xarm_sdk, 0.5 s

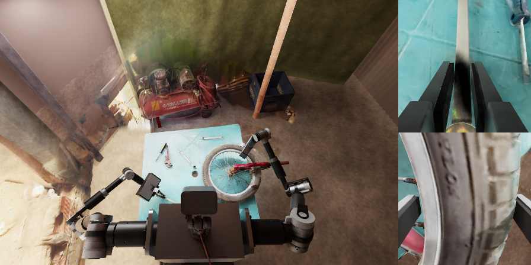R 577 -328 99, 20 3 -98, 80 -58 15, 58. L 287 231 41, -30 -65 -70, -91 42 0, 11. Camera -130 6 1438, 55 -1 -84, -1 -100 0
right.set_servo_cartesian([576.8, -328.4, 98.9, 171.3, -8.1, 55.6])
right.set_gripper_position(606)
left.set_servo_cartesian([287.1, 230.5, 41.4, -179.6, -45.7, -115.3])
left.set_gripper_position(116)

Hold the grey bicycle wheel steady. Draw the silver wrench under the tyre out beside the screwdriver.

right.set_servo_cartesian([576.9, -328.2, 98.8, 171.4, -8.2, 55.7])
right.set_gripper_position(471)
left.set_servo_cartesian([282.7, 232.5, 19.2, -179.5, -45.7, -115.5])
left.set_gripper_position(0)
